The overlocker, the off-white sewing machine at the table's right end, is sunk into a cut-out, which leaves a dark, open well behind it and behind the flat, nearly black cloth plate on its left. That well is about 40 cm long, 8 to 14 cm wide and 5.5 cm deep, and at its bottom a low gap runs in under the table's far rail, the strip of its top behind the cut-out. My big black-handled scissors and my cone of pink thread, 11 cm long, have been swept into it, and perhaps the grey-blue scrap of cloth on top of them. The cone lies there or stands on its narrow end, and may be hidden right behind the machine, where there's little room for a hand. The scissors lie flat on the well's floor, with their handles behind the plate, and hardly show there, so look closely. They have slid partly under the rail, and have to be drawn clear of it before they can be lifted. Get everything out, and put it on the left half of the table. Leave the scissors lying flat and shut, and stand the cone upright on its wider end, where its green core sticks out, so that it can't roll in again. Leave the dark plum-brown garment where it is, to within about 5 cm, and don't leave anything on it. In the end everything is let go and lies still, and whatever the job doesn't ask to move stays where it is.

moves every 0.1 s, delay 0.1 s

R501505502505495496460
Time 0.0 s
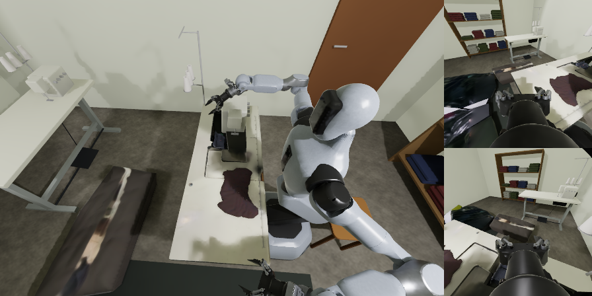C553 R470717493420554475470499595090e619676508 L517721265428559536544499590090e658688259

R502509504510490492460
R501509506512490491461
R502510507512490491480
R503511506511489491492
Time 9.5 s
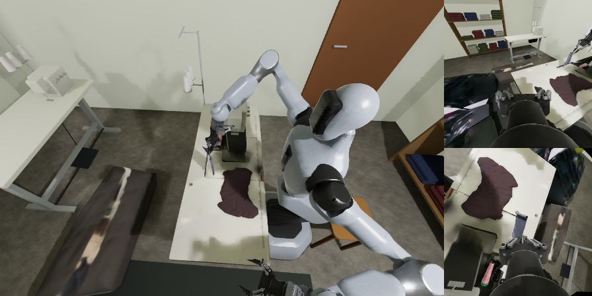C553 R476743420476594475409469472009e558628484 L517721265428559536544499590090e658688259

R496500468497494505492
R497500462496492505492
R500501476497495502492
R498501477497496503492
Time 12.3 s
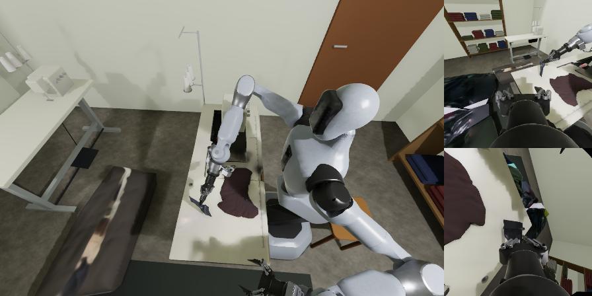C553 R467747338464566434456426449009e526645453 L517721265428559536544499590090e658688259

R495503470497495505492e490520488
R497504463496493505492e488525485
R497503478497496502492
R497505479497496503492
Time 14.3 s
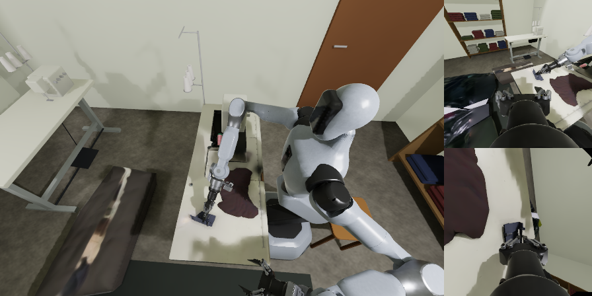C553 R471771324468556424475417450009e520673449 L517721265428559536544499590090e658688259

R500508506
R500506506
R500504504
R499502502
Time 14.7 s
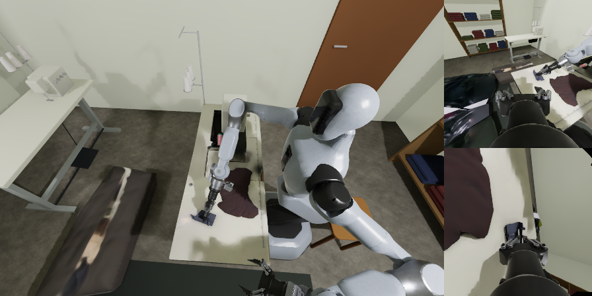C553 R471772325468556424475417450009e521674449 L517721265428559536544499590090e658688259

R499502502
R499501502
hold
hold
hold
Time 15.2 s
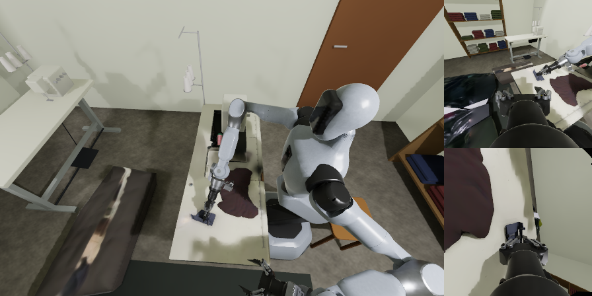C553 R471773326467556424475417450009e521674449 L517721265428559536544499590090e658688259

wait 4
R500499500500500500516
R500497500500500500516
R501496500500500500513
R500494499
R506479514
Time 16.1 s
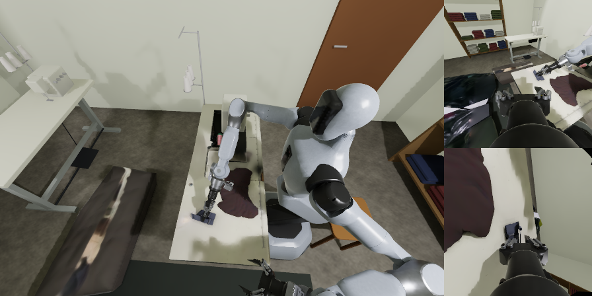C553 R471772326468556424475417450024e522671452 L517721265428559536544499590090e658688259

R513465530
R511470535501503499516
R511483532503505497516
R511488530503505496511
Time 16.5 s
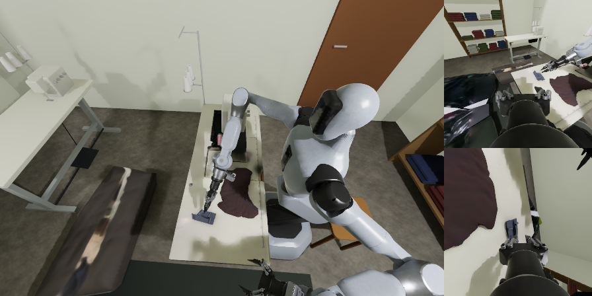C553 R474762340465559427471419449037e526663462 L517721265428559536544499590090e658688259

R508491532504507495500
R505497534505508494500
R505498533505508494500
R503498521503505497500
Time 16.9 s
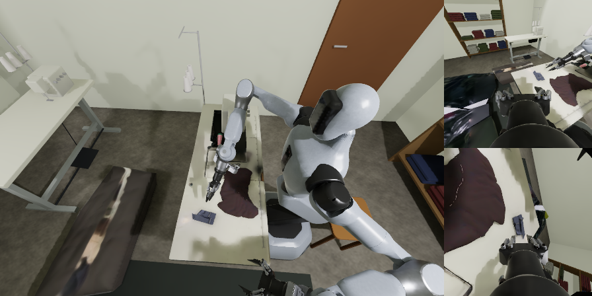C553 R476760354463566435458426448039e532657471 L517721265428559536544499590090e658688259

R504498520503505497500
R504499530505508495500
R503498536506509495500
R503498521503505497500
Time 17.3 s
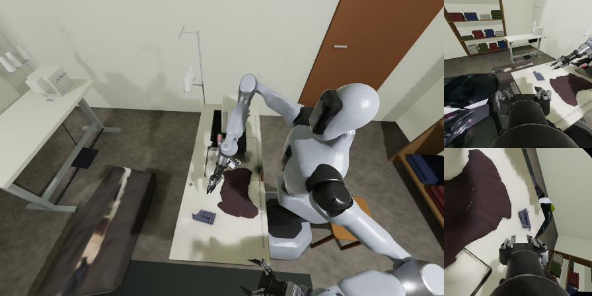C553 R477760366461573444449432448039e536654476 L517721265428559536544499590090e658688259

R504498521503505496500
R505499530505508494500
R502497535506510495500
R502498521503505497500
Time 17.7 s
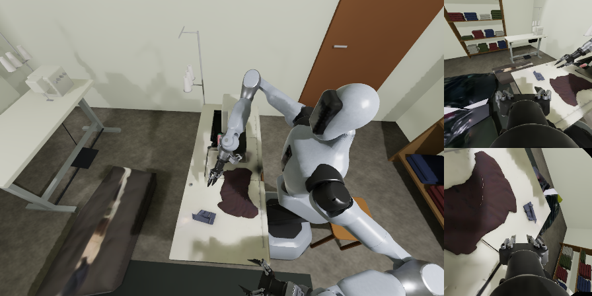C553 R479760378460579453438439450039e541650480 L517721265428559536544499590090e658688259

R503499521503505497500
R504500531505508495500
R504498535505509494500
R502498521503505497500
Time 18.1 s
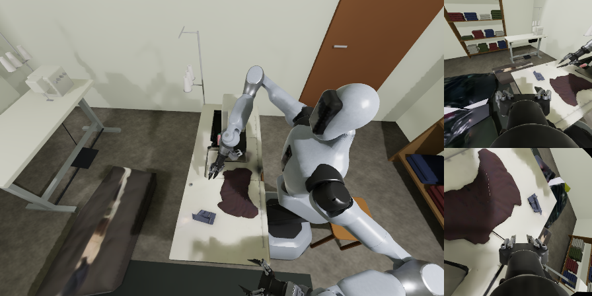C553 R480760389462584462429447453039e545647483 L517721265428559536544499590090e658688259

R501498521504506497500
R504499530505508495500
R503497536505509495500
R502499522503506496500
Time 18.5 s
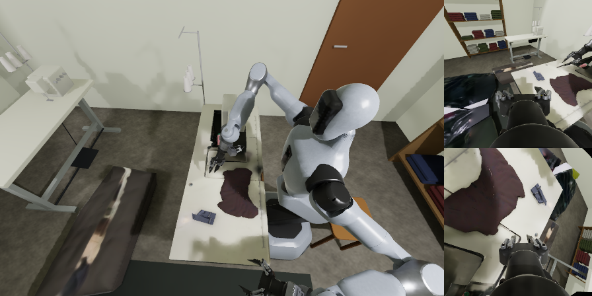C553 R481760401464589471422454458039e549645486 L517721265428559536544499590090e658688259

R502498521503506496500
R503499531505508495500
R501498537506509495500
R500498522504505497500e504490499
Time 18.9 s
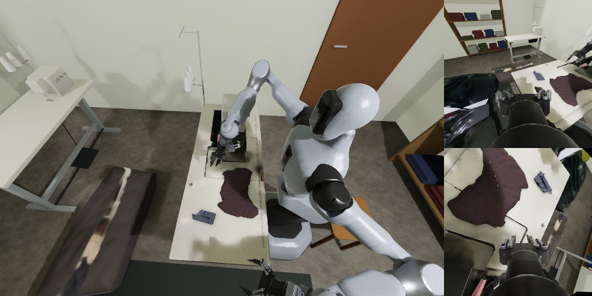C553 R483760413468593480414463464039e552642488 L517721265428559536544499590090e658688259

R500498522503506497500e504489498
R503499531505508495500
R502498537506509495500
R500498522503506497500
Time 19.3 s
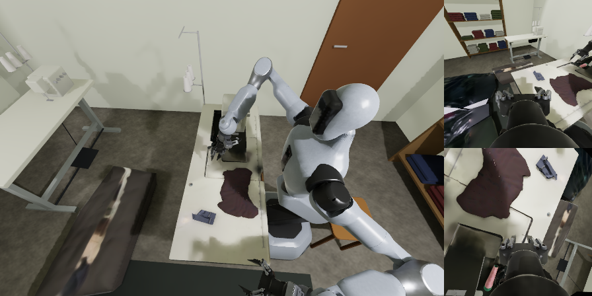C553 R484760424473596489409471471039e555639488 L517721265428559536544499590090e658688259

R501499523503506497500
R503499532505508495500
R502498537506510494500e502487495
R500498522504506497500e499488494
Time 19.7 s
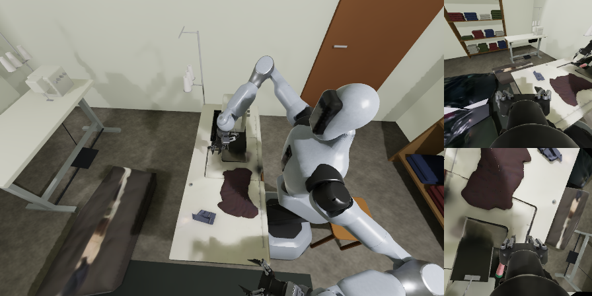C553 R486760436479598498404479480039e556637488 L517721265428559536544499590090e658688259

R500498523504506497500
R503500531505508495500
R501499538506509495500
R500499522504506497500
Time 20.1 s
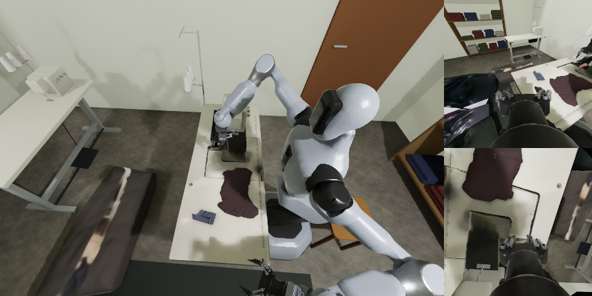C553 R487760448486599506402486488039e556634486 L517721265428559536544499590090e658688259

R501502521503506497500e495491491
R505507529504507495500e494491490
R503508538506507496500
R504511534505506496500
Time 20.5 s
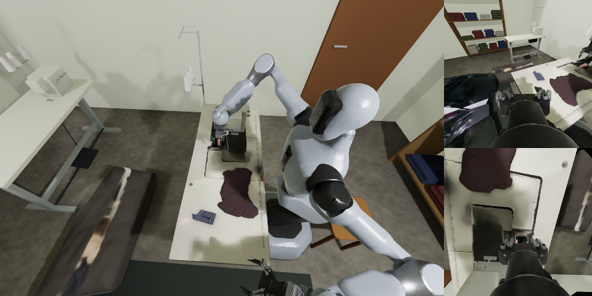C553 R488762459492599512400492497039e555632485 L517721265428559536544499590090e658688259

R505516532504505496500
R505517530503504497500
R504511520502503498500
R503509516501503499500e495498495
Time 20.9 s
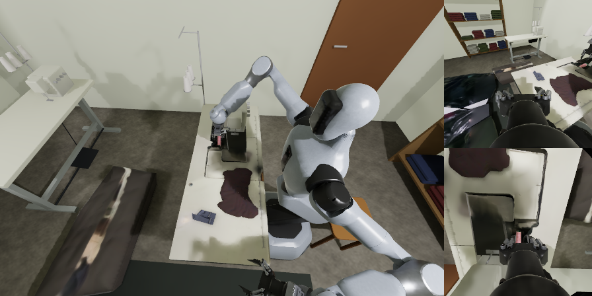C553 R490768470497599517400497503039e553634485 L517721265428559536544499590090e658688259

R503510515501502499500e494497494
R503509516502502499500
R501507511502502499500
R501506508
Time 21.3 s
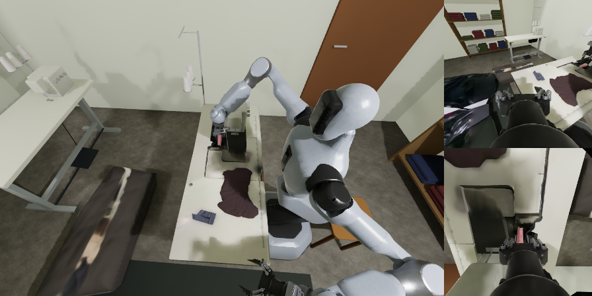C553 R492772476499598519400498506039e552635484 L517721265428559536544499590090e658688259

R501504506
R501504506501501499500
R501504507e495498494
R501504507e495497494
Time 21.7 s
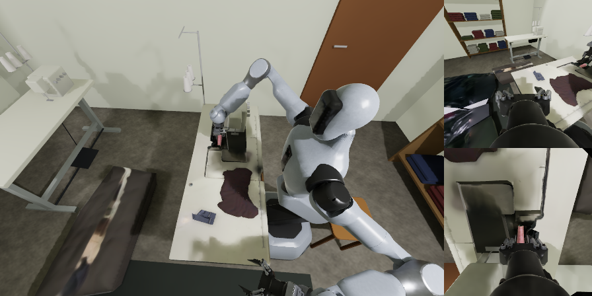C553 R493774478501598519400500507039e551635483 L517721265428559536544499590090e658688259

R500503507501501500500
R499501503
hold
hold
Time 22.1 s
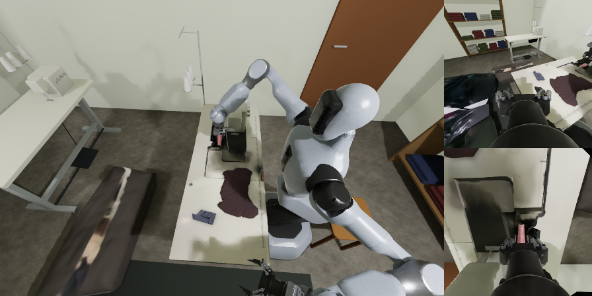C553 R492775480501598520400499508039e549637482 L517721265428559536544499590090e658688259

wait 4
R499515500
R499530501500499499500
R502529501
R500524502
R498523503
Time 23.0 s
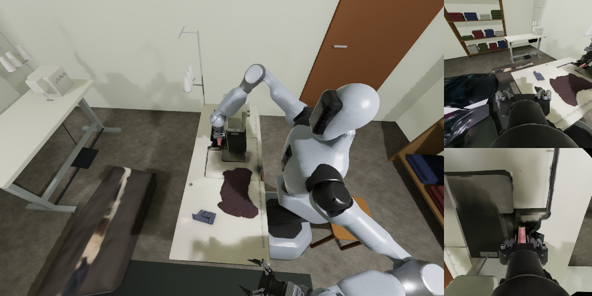C553 R492786481502598520400500507039e546642481 L517721265428559536544499590090e658688259

R500515503500500500473
R500504501500500500473
R498499499500500500481
R499500499500500500484
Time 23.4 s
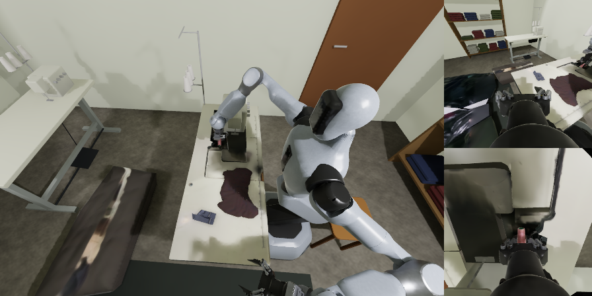C553 R493790482502598521400500507029e544644481 L517721265428559536544499590090e658688259

R499500499500500500484
R500500500500500500484
R497479497
R495458495
R491448494
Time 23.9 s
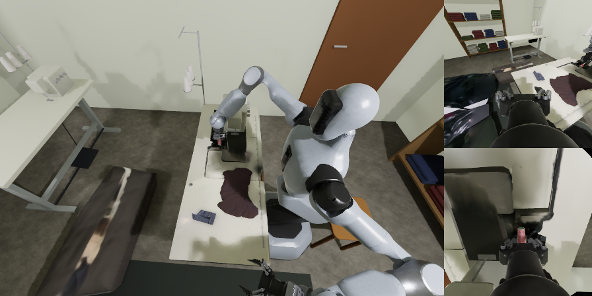C553 R492781480502598520400501507029e546640481 L517721265428559536544499590090e658688259

R494450496e514466494
R497471498e508479494
R498491500
R503502500
